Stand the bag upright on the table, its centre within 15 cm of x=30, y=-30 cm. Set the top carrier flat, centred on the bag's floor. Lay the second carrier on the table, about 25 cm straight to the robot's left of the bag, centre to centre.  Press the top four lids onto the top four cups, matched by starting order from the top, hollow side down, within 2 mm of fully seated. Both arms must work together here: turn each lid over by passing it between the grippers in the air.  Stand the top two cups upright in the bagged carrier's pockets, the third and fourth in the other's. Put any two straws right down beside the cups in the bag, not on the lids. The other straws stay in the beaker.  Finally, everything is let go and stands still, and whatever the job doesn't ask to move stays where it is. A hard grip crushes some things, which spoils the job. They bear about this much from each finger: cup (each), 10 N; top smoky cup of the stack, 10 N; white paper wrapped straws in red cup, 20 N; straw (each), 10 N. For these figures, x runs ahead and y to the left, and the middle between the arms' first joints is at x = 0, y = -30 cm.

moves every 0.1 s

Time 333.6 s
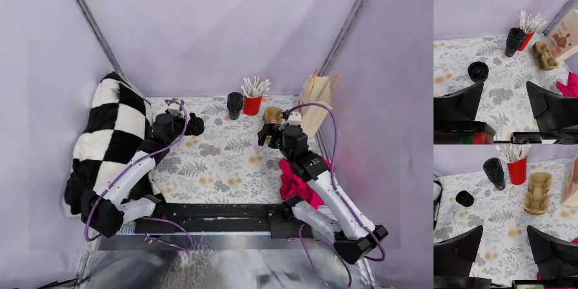C560 R551670364485537592597522507085 L472671382545525586589475461085

R507497505499502499460 L498507504497499503460
R513494510497505498460 L495513508494498505460
R532485523494511495460 L489531518485496512460
R545473533491515493483 L482542527478495518475
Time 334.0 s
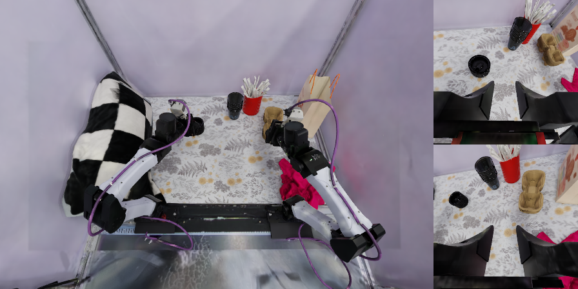C560 R557670367493542590598520499039 L471679384542536583591476465037

R558463542490516492487 L475549536472494522479
R563463542489515492500 L470557537468494525490
R565468540488511492500 L467565535466496526500
R564472537487508492500 L464570532464498526500
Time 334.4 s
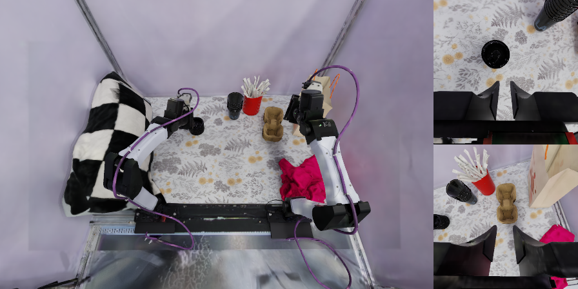C560 R575661382512551585597513478031 L465695396528565571596486476022

R564471535490504492500 L468559526471500522500
R563469535492501492500 L472545521477501518500
R557474530494498493500 L481522511487502512500
R550477527495496493500 L489504509495502507500
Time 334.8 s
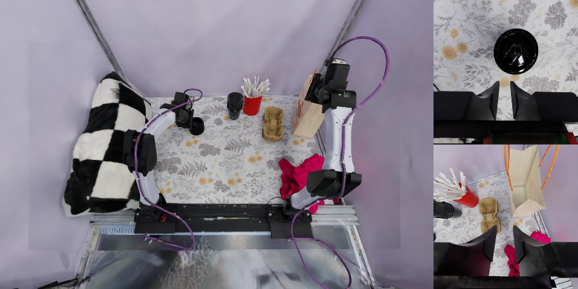C560 R600650397523556579595505469031 L458715405514586549598497479022

R534484517497495494500 L493494505499502504500
R521488510498494495500 L494491504
R508492502499495497500 L495492505
R502492500500496498500 L495493504
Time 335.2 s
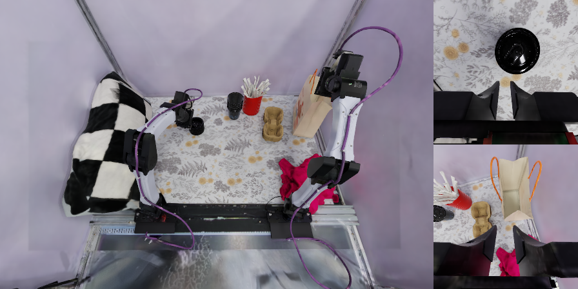C560 R607649401523558578596501472031 L457715405513587548597498478022

R501492499501498498500 L495493504
R501493500 L496493505
R501493501 L496494505
R501493501 L497497503
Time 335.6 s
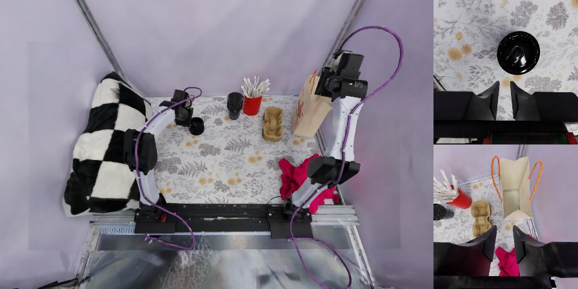C560 R607648401522558578596500473031 L457713406513586549597499477022

R501493501 L498501500
R501496501 L499502499
R501498501
hold
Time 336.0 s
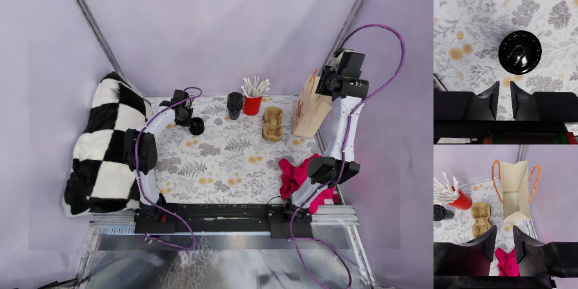C560 R607647401522557579596499473031 L456713406512587548597500477022

hold
hold
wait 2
R500505504499499500500 L500501507499500500500
R499511508497499501500 L501501514497500500500
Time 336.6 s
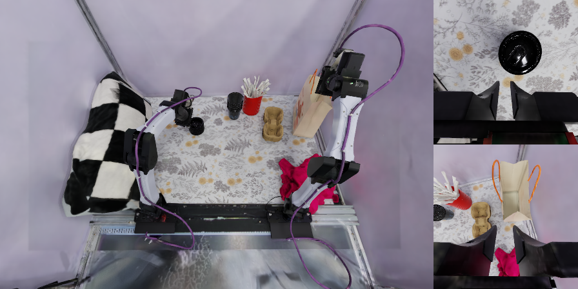C560 R608647401522557579596499473031 L456713407511587548597500477022

R498528520494498502500 L501504529494501501500
R496543530491497503500 L500506538492501502500
R495553535489497503500 L500512528492501502500
R495554536490497503500 L500517510492502501500
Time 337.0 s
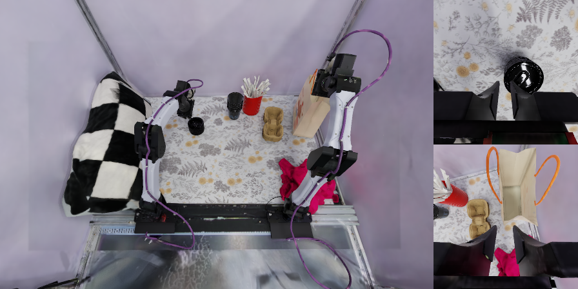C560 R609660408520566572597499474031 L456715421510588546598501478022

R494544530495497501500 L500518493493502500500
R495533523 L502513494496502499500
R497526517503498499500 L503509498
R497525516504498499500 L502510498
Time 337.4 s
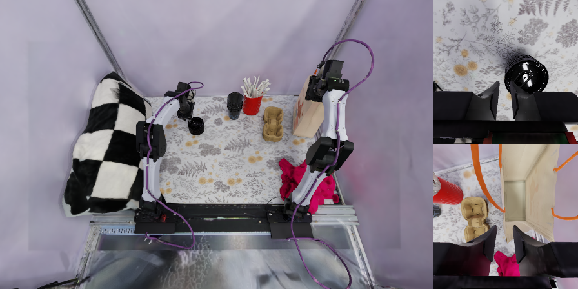C560 R609675414517572568597499476031 L456718420509590542597501478022

R497512513505498499470 L502510498
R496502510506499499470 L502510498
R496493507506499499480 L502510497
R496494505505499499500 L502510497
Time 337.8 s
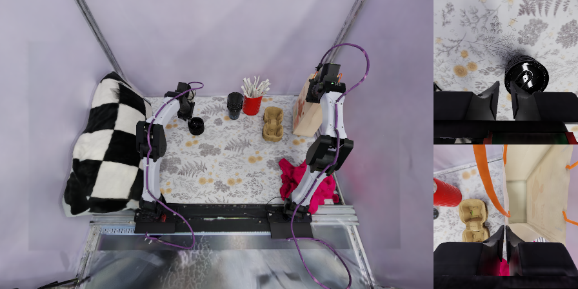C560 R609678416517571569597500476002 L456718420509590543597501477022

R495494503504499499500 L502508497
R495495502504499499500 L502504499
R495491499503499499499
R496486496
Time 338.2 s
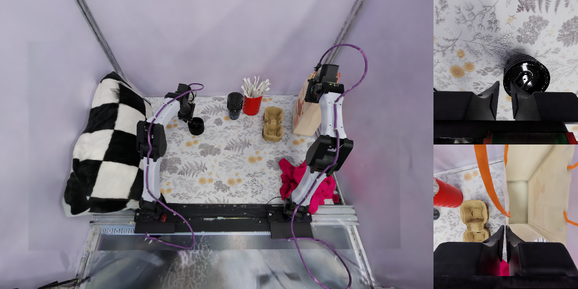C560 R608678417517569570597500477002 L456721419510591541597500477022

R497471491
R496456486
R495445482
R495446480
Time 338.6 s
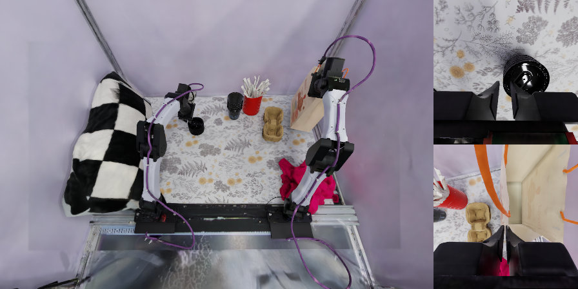C560 R608665415518565574597500477002 L457721419510590541597500476022

R495468480497500501499
R495489482493500502499
R496507488491500502499
R497516493491500502499
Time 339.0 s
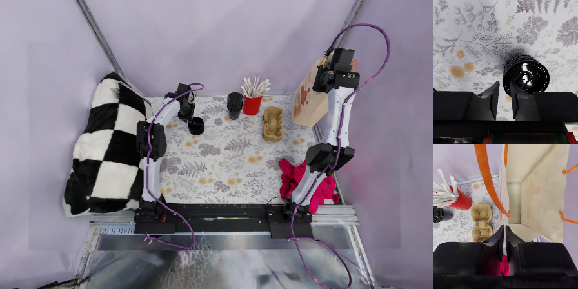C560 R607655411518563575597500477002 L457721419510590541597500476022

R498517497492500502499
R498513498494500501499
R499511500495500501499
R499509500496500501499
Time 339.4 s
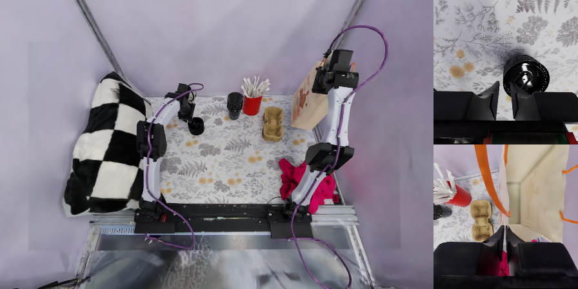C560 R606657411517566573597500477002 L457721419510590541597500476022

R500507500497500501499
R500504500
hold
R500497500
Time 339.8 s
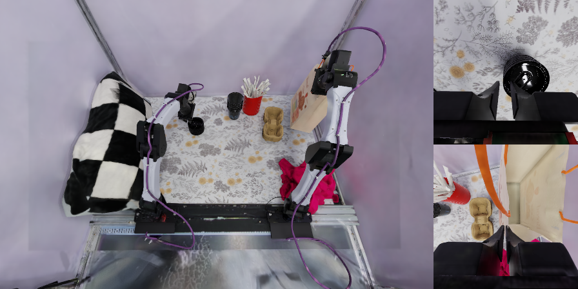C560 R606659411517568571597500477002 L457721419510590541597500476022

R500498500
hold
hold
hold
R495495496 L500500500500500500478
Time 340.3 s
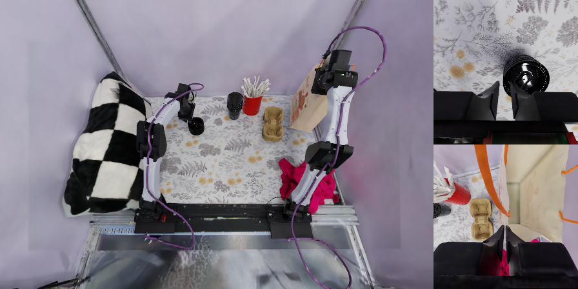C560 R606659411517568571597500477002 L457721419510590541597500476017

R489491491501499499499 L500500500500500500478
R474481478501497499499 L500500500500500500487
R461470465502496499499 L500500500500500500493
R449464450502494499499 L500500500500500500493
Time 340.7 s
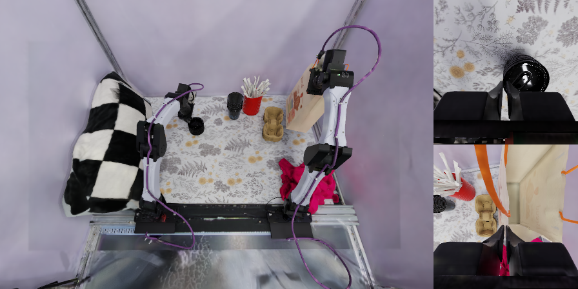C560 R598656408513568572599499483002 L457721419510590541597500476007

R444461441502493499499 L500500500500500500493
R442470439500490500499
R443480442498489500499 L500499500
R441494447496485499499 L500494500501500500493
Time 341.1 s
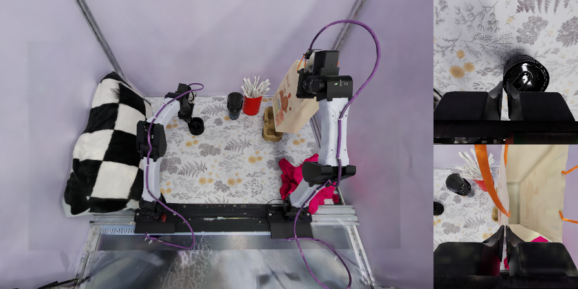C560 R577643392502564577600500498002 L457721419510590541597500476007

R439500452495483499499 L500489500502500500493
R437505456496479498499 L500478501505500499493
R436505459498478498499 L500467501507500498493
R437512461498477498499 L499453500510500498493
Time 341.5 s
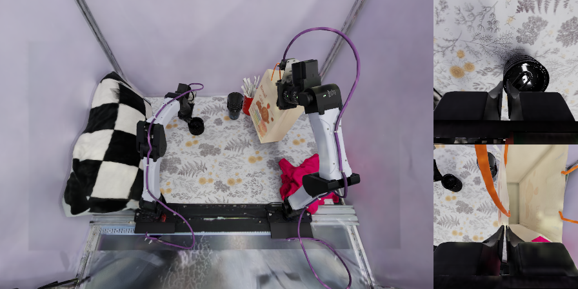C560 R557643380486566573598499520002 L457720419510590541597500476007

R436516464499476499499 L498439499513500497493
R439523468499477499499 L479433487511498498493
R439527473500478500499 L460436475507496498493
R439533476501480502499 L442443464503493499493
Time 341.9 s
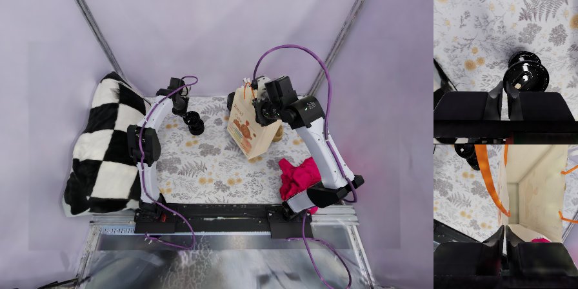C560 R536652367468571563589499546002 L453706418511586549598500478007

R440536478502481503499 L435449459502492499493
R449537483504485505499 L438453456502492500493
R457534488506488506499 L443455454503492499493
R472526496507494507499 L446455455504491499493
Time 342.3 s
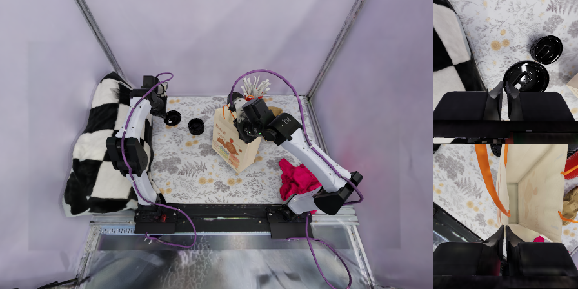C560 R519670358457574552576498565002 L428691405504585552600500492007

R481519501507498508499 L445456454506490499493
R483509500506501508499 L445457454507488499493
R481505496505502506499 L446458454509487500493
R480503492504502504499 L447457455510486500493
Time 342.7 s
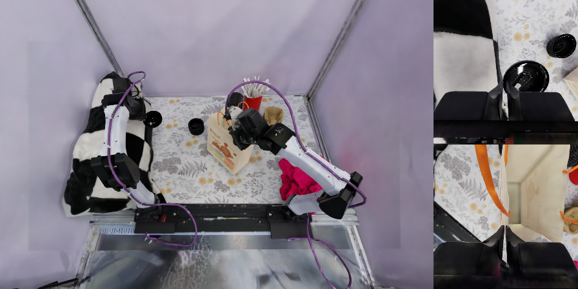C560 R513675355452570553574500567002 L408678392495581558600500508007

R482504492503503503499 L448458456511484501493
R490504497502504503499 L452461459512485502493
R495504500502505502499 L458466462511485502493
R499503503502505502499 L472475473509490502493
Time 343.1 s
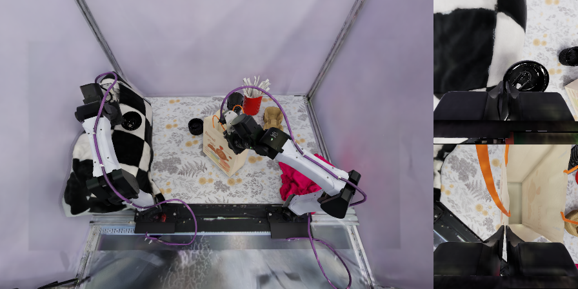C560 R509675352451569553574500568002 L391667379481574564596501528007

R500502504502505501499 L482481483507494501493
R502502505502504501499 L494490493504498500493
R503502505502504500499 L500494498
R502502505502503500499 L503495500
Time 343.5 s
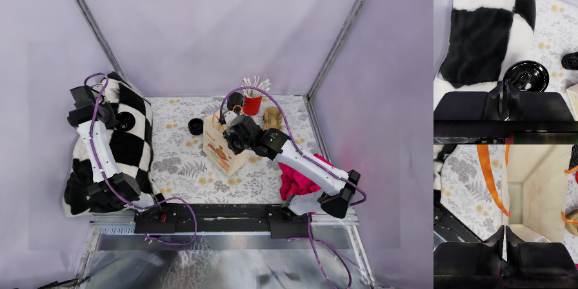C560 R509676352451569554575501567002 L387664376477572565595500533007

R502502504502503500499 L503495500503502500493
R502502503 L503494500503502501493
R502502502 L502494500503501501493
R503502502 L502494500
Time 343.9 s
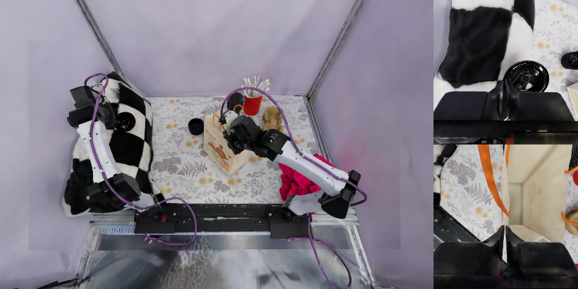C560 R509676353452567556576500565002 L387664375478572566595500532007

R502502501 L501494501
R502502500 L501496502
R502502500 L500498503
R502502500 L500499503
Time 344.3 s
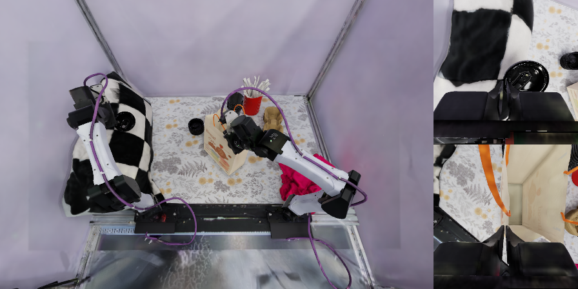C560 R509675353452567557576500565002 L388663375478571567595500532007

R501502499 L499500502
R501502499
R501502499
R501502499
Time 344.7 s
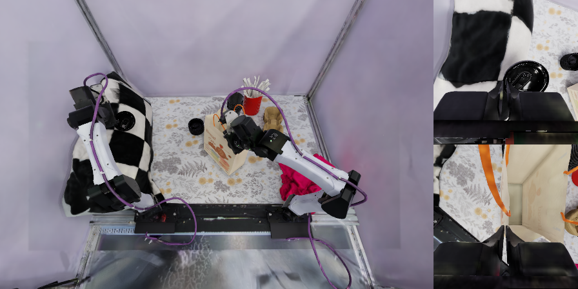C560 R509675353452567557576500565002 L387663376477570567595500532007

R501502499
R501502499
R501502499
R501502499
R501502499
R501502499
R501502499
R501502499
R501502499
R501502499
R501502499499500500525
R501502499499500500525
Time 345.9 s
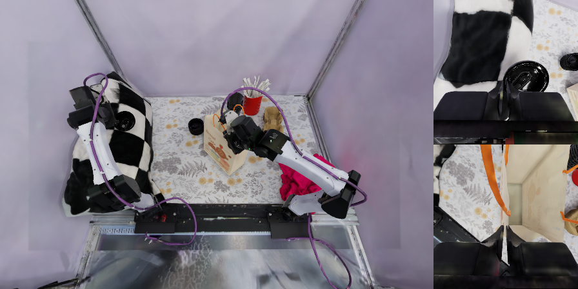C560 R509676353453568556576499565014 L387663376477570567595500532007

R501501499500500500522
R498496500
R496493502502499502500
R497493503
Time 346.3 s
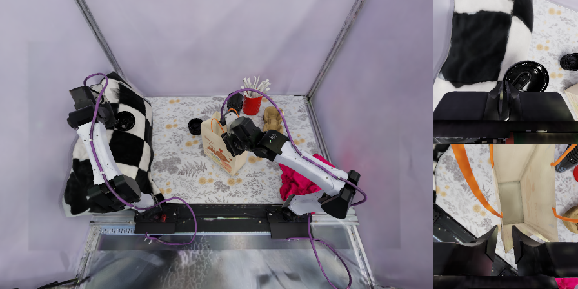C560 R510678352454570555576499565026 L387663376477570567595500532007

R497493502502500503500
R496493502501500503500
R496493502501500503500
R497491501
R497489500
R502472494
R508454489
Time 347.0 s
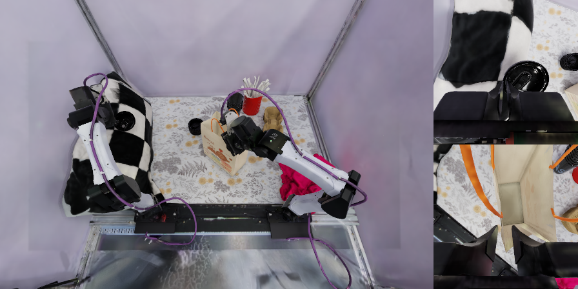C560 R510674352453568556576499565026 L387663376477570567595500532007

R519442485502499503509
R529444482502499502509
R537463482501499500507
R539475483501498499500
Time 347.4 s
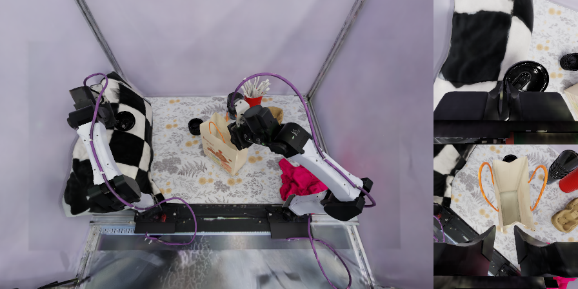C560 R514657350448561560576500565034 L387663376477570567595500532007

R529489488
R516497491498497498500
R505502494497497498500
R501504496497498498500
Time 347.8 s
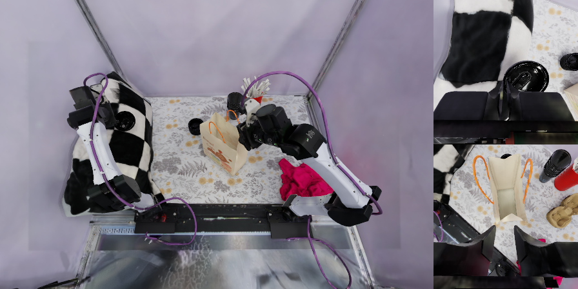C560 R521653348448561560575499566034 L387663376477570567595500532007

R501503497498498498500
R501503498
R500502498
hold
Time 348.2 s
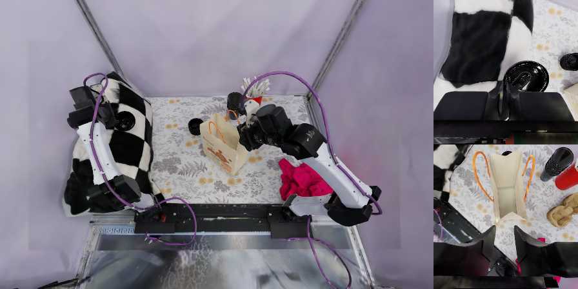C560 R521654347448562559574499567034 L387663376477570567595500532007

hold
hold
hold
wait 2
R506502509499505500500
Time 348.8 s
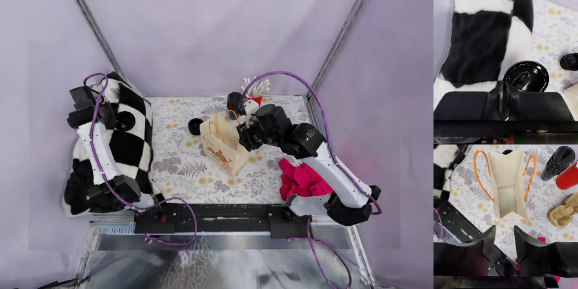C560 R521654347448563558574499567034 L387663376477570567595500532007

R512505517498509499500
R527514537495519498500
R538521553493527496500
R548531564490532496500
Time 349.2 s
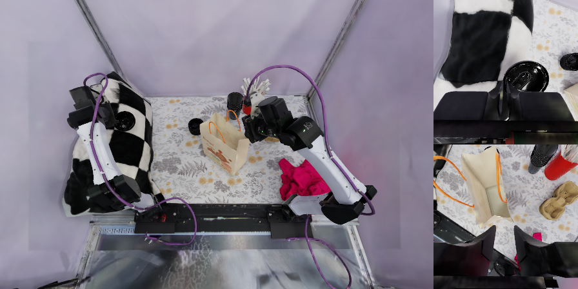C560 R530658359462567564586499552034 L387663376477570567595500532007

R551536567489534496500
R551542565488532497500
R549545564489530498500
R546547563490527499500
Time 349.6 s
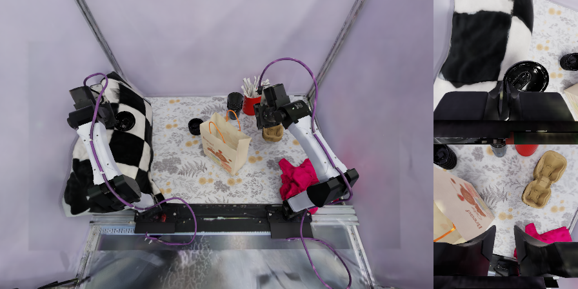C560 R547674378487579559598500522034 L387663376477570567595500532007

R545549564491525500500
R545549564494523500500
R545549564495522501500
R546548564498520502500
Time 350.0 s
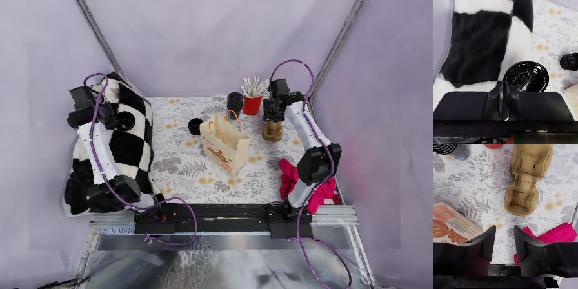C560 R562692396501587550600500499034 L387663376477570567595500532007

R546547566500518502500
R540543558502515502500
R532539549502511502500
R516528533502507501500
